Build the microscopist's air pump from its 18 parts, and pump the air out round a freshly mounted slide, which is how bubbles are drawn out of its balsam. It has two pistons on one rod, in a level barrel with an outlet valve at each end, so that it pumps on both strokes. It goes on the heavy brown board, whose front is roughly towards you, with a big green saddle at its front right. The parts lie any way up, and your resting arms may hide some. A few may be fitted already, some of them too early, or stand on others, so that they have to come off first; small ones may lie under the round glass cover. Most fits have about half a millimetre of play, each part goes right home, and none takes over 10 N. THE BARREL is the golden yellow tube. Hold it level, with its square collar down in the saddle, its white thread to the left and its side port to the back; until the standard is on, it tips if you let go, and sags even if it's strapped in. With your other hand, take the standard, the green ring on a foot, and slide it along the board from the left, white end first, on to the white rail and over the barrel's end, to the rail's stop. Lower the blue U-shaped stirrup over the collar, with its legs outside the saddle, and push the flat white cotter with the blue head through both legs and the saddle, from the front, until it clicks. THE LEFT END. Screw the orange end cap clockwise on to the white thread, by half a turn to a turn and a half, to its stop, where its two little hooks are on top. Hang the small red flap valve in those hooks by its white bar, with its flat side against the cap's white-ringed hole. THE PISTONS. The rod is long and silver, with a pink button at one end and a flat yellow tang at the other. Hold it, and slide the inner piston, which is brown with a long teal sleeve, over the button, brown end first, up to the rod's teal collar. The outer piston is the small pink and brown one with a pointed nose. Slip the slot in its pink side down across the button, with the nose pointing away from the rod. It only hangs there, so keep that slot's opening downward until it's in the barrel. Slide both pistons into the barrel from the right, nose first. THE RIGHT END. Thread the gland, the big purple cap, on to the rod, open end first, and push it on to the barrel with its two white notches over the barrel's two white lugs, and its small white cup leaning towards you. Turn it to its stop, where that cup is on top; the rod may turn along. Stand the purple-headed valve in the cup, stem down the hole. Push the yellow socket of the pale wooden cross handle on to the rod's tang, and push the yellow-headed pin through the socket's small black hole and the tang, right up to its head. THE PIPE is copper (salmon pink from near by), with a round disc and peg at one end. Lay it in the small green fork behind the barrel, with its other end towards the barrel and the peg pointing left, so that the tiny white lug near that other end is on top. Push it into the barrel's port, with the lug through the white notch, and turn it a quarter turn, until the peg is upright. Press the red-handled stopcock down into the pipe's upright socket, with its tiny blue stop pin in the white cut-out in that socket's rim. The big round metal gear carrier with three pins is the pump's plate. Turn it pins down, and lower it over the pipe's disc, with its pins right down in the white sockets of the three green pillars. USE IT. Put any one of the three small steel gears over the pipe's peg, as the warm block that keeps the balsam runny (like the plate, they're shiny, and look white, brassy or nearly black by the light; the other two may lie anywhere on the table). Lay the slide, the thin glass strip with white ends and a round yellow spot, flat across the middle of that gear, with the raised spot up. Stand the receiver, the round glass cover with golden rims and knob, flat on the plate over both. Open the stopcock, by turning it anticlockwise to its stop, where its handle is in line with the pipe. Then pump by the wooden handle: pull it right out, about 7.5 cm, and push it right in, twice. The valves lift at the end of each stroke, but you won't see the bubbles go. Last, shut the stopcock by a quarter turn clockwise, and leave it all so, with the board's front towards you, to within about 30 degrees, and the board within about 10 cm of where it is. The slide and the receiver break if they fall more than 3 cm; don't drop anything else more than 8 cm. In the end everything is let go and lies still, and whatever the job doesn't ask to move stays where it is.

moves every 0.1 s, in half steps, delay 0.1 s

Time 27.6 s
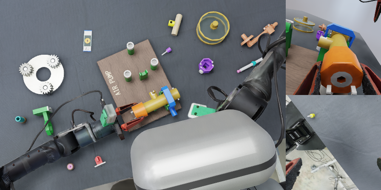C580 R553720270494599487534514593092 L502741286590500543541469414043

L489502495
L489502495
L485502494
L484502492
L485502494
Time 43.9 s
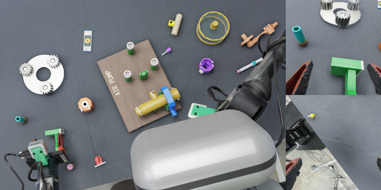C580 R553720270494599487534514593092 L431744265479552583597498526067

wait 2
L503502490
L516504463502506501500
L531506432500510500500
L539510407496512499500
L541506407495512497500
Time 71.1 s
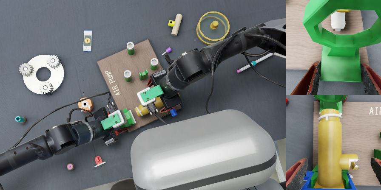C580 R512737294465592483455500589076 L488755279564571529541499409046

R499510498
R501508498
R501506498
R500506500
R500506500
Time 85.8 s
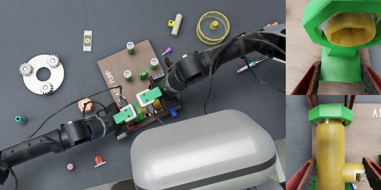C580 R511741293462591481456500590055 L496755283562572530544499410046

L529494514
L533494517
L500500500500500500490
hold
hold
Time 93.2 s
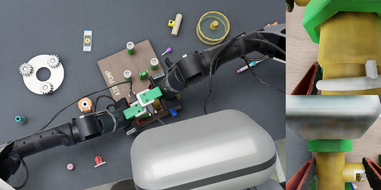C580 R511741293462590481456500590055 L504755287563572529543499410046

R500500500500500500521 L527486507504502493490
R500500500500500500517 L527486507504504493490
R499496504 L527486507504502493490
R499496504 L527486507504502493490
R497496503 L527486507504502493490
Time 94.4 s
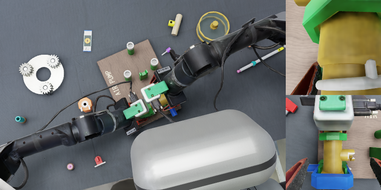C580 R514726296462591482455499589074 L504755287563572529544499410046

L527486507504504493490
R503500497 L527486507504502493490
L527486507504502493490
L527486507504504493490
L527486507504504493490
L527486507504502493490
L525488507503502495490
L521490506503502495490
L519490505
L517492505503502497490
L514494504
L512496503
L509496504501502498490
L507498504
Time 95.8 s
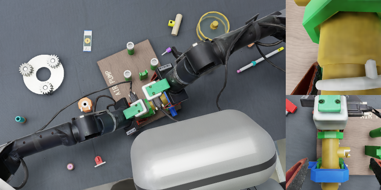C580 R514725296461590482456499590074 L504755287563572529543499410046

L507498504
L507498504
L508498502
L508498502
L507498504
L507498504
L508498502
L507498504
L507498504
L508498502500500500514
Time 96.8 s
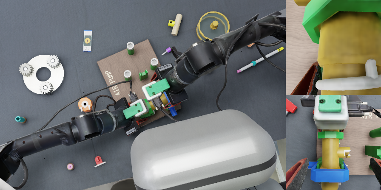C580 R514725296461590482456499590074 L503755287563572529543499410046

L508498502500500500509
L508498502502500501506
L493502502
L490504499
L494504498
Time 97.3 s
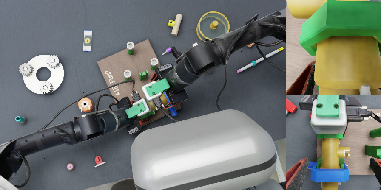C580 R514725296461590482456499590074 L506755288564571529542499409054

L474482489
L454464479498500501500
L448440484
L457424491499498504500
L475446502
L486476507
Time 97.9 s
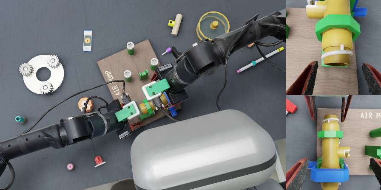C580 R514725296461590482456499590074 L498742284563572528542498409054

L493496502
hold
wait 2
L494500500498496501500
L480500505486486505500
L460496510477476508500
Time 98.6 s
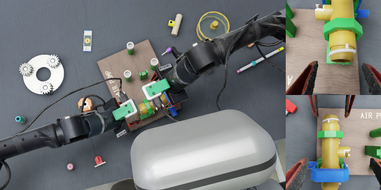C580 R514725296461590482456499590074 L496743284561575527547494412054

L442486518472466513500
L428478522467458516500
L424470521469454517500
L426466520473454518500
L432466513477458517500
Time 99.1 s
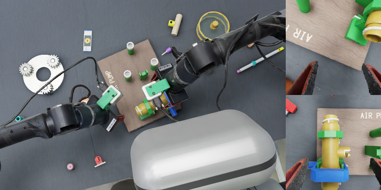C580 R514725296461590482456499590074 L479740285541589520578478441054

L447468511482468514500
L466476510492480508500
L485486510499492504500
L493494504
L497498503
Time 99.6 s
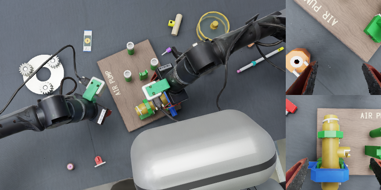C580 R514725296461590482456499590074 L472736286532593518587478456054

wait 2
L495502505498496501500
L483512508490482506500
L467526514480462513500
L462534519475452518500
L461536521476446521500
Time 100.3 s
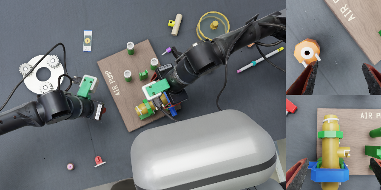C580 R514725296461590482456499590074 L465740288520597512597483482054

L462534517478446521500
L468528512480450522500
L477522508483460518500
L492514506489478510500
L501508502495492503500
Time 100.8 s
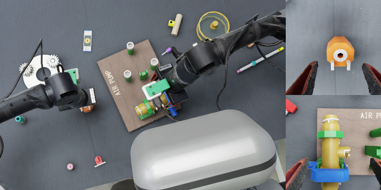C580 R514725296461590482456499590074 L456745291500600501597500524054

L504504501
L502504501
L502504501
L502504499
L502504499
L502502499
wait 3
L500510500500500500509
L501516502502500501509
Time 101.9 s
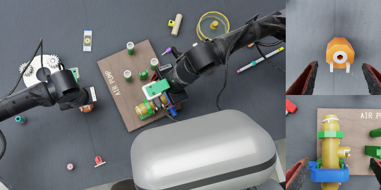C580 R514725295461590482456499590074 L456746291500600500597500525058

L501520502
L503520503
L501514502
L504512501
L501512502
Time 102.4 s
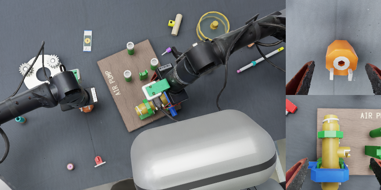C580 R514725295461590482456499590074 L456749291499600500597501525062

L501514502
L501514502
L502512501
L504510501
L503508503
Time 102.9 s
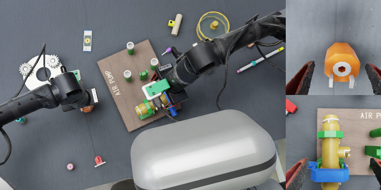C580 R514725295461590482456499590074 L456752291499600500597501526062

L501508502
L501508502
L501508502
L501508502
L501508502
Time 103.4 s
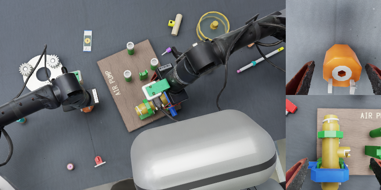C580 R514725295461590482456499590074 L456754291499600500597501526062

L501508502
L501510502
L501510502
L501508502
L501508502
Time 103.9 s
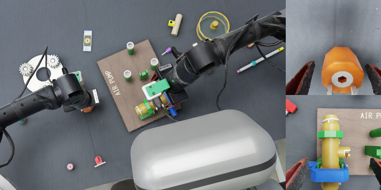C580 R514725295461590482456499590074 L456756291499600500597501526062

L501506502
hold
hold
hold
L501498504
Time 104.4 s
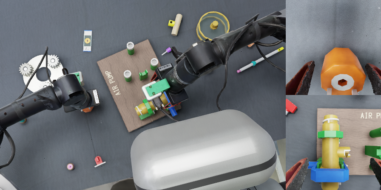C580 R514725295461590482456499590074 L456757291499600500597501525062

hold
hold
L501500502502500499460
L501500502502500499460
L499498498500500500460
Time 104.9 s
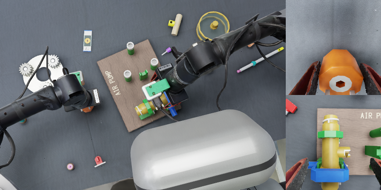C580 R514725295461590482456499590074 L457757292500600501597500525043

L499500498500500500460
L501500498500500500460
L501500498500500500460
L497460497
L495418497498498501490
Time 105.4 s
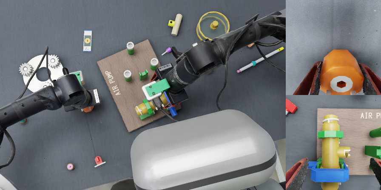C580 R514725295461590482456499590074 L458756290501600500597499524043

L490394508
L489390518505500503490
L492392514505500503490
L493392513
L493430513
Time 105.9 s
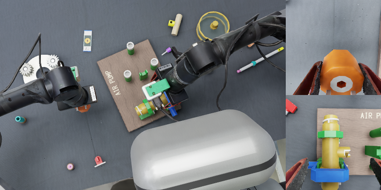C580 R514725295461590482456499590074 L457733290500600498597501524043

L493468513
L495490505
L496496499
hold
hold
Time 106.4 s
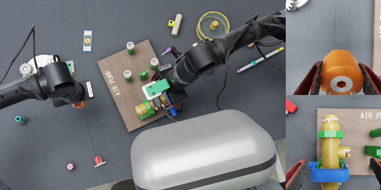C580 R514725295461590482456499590074 L456728291499600500597501525043

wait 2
L502504501501500496490
L510510503503504490490
L517518505505510481490
L523524508507514473490
L520530509511514468490
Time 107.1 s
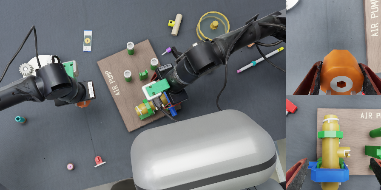C580 R514725295461590482456499590074 L460730292511599504598488517043

L517530515517514465490
L512528516522514464490
L505524520528512466490
L498518524531510469490
L487514526536508474490
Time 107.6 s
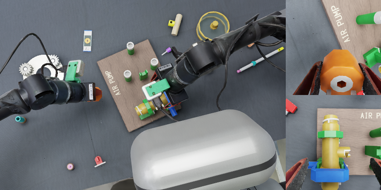C580 R514725295461590482456499590074 L467734298544587521590456494043

L477508525537506477490
L470504521536504483490
L464502519532498488490
L465500514529498493490
L469500508523498498490
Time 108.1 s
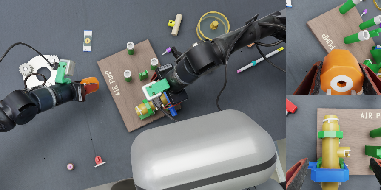C580 R514725295461590482456499590074 L463733305558569544581448474043

L476502504515498500490
L487504503
L493504502
L495502503
L497502503
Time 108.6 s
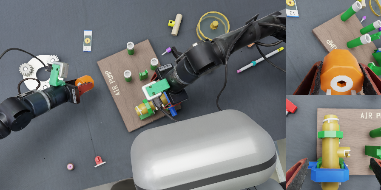C580 R514725295461590482456499590074 L460733305558566548581449471043

L497502503
hold
L499502504
L504508509509502498490
L512514518519502499490
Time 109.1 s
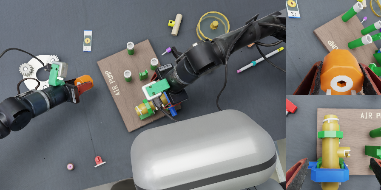C580 R514725295461590482456499590074 L460733307558564551581450470043

L520522518525504498490
L536524514531508494490
L546526506535512493490
L556528490537516491490
L567528472538520487490
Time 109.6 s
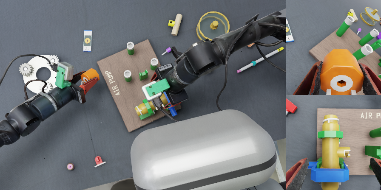C580 R514725295461590482456499590074 L467735311564543564577461449043

L577526452537524485490
L582526433535528484490
L584522419531530483490
L579520411527530484490
L572516409523530483490
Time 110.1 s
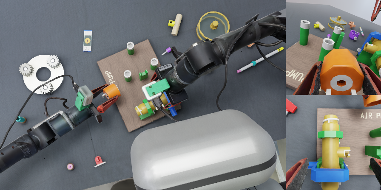C580 R514725295461590482456499590074 L484738296582513555556476421043

L560514414518526486490
L545512431511520489490
L528506456506512491490
L513504483
L505502495
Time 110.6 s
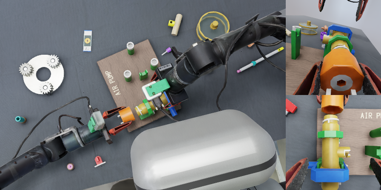C580 R514725295461590482456499590074 L493740282590500543542481411043

L504500499
L504498501
L504500501
hold
hold
hold
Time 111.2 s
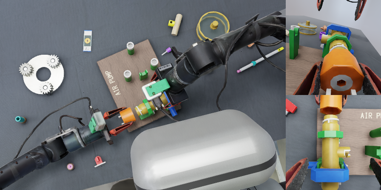C580 R514725295461590482456499590074 L494740282590500543542481411043

hold
L505498503
L512494509498500501490
L515492512
L510490509
L505492505
L503494505
L501496504
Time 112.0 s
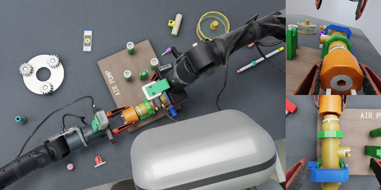C580 R514725295461590482456499590074 L496740283590501543542480411043

L501496504
L501496504
L501496502
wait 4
L501500502
L505500503
L505500503
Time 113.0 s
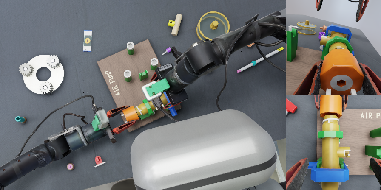C580 R514725295461590482456499590074 L496740283590501543542480412043

L506500502513500507490
L506500502526500513490
L506498502517500507490
L505500503
L505502503489500495490
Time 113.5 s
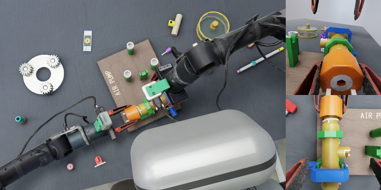C580 R514725295461590482456499590074 L497739284590501543543491410043

L505504503476500489490
L503504505472500488490
L503504505472500488490
L503502505485500494490
L505502503
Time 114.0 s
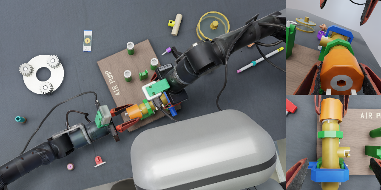C580 R514725295461590482456499590074 L499739285590501543541467415043

L506502502513500506490
L508500502524500511490
L506500500518500509490
L506502500507500504490
L506500500
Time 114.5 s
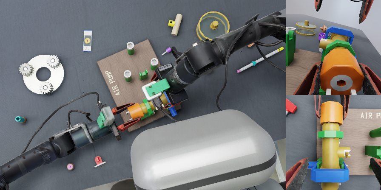C580 R514725295461590482456499590074 L500739285590501543542480412043

L508500500
L508500502
L508500502
L508500502
L508500502
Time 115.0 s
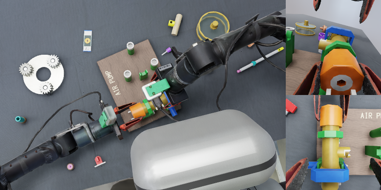C580 R514725295461590482456499590074 L501740286590502543542480412043

L508498502
L510500503501502498490
L512500503
L515498504
L515498504
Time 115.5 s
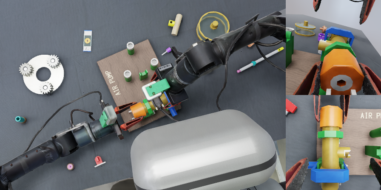C580 R514725295461590482456499590074 L502739286590501543542479412043

L514498504
L512496501
L512496501
L512494501
L516494500503502497490
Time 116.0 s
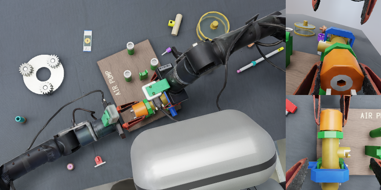C580 R514725295461590482456499590074 L503740287590501543542479412043

L516494500
L516494500
L516496502
L516496502
L516496500
L500500500500500500490
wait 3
L502500501507500504490
L504502501516502508490
L504500499518502509490
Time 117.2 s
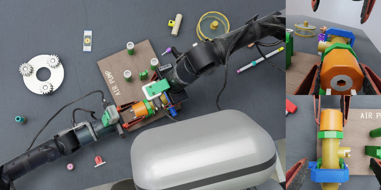C580 R514725295461590482456499590074 L503740287590501543543484411043

L504500501518500509490
L506500500524500511490
L507502498530500512490
L507502496531502514490
L508504494529502514490
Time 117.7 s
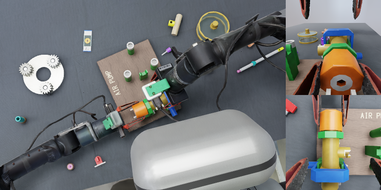C580 R514725295461590482456499590074 L503739287590501543543511410043

L507504496531500514490
L509504498531500514490
L509502498531500514490
L509502498531500514490
L509504496531502514490
